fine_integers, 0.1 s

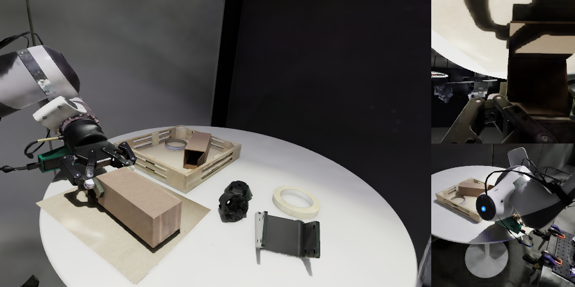R 418 -35 52, -8 -88 -47, 100 -9 -1, 63. Camera 181 -375 313, 82 45 -36, 51 -85 12
41777,-3541,5226,16411,15029,-9920,6349

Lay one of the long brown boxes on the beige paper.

41497,-3630,4635,16397,15050,-9892,2371
